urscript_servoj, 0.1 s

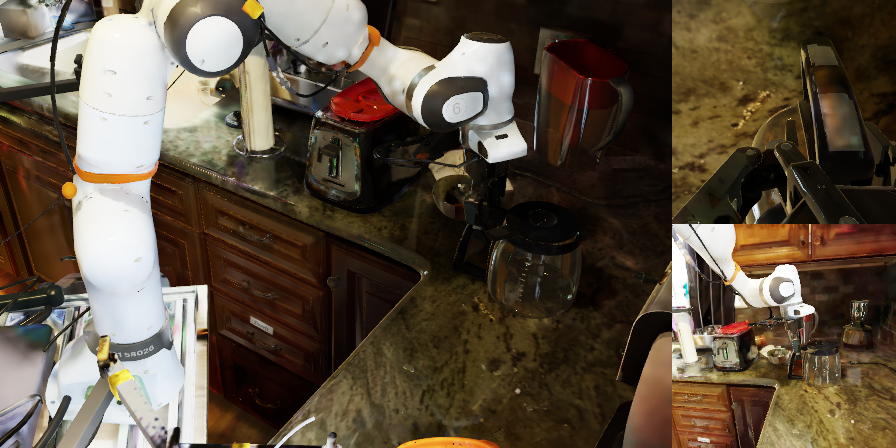R joints 10 12 2 -115 -9 133 55, 603 110 120, 9 -7 -99, 61 79 0, 50. Camera 202 -937 902, 10 81 -58, 99 -13 0
servoj([0.1669, 0.2035, 0.0409, -2.0106, -0.1537, 2.3180, 0.9551])
rq_move(112)

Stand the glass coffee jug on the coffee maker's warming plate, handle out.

servoj([0.1606, 0.2439, 0.0377, -1.9954, -0.1543, 2.3428, 0.9350])
rq_move(114)
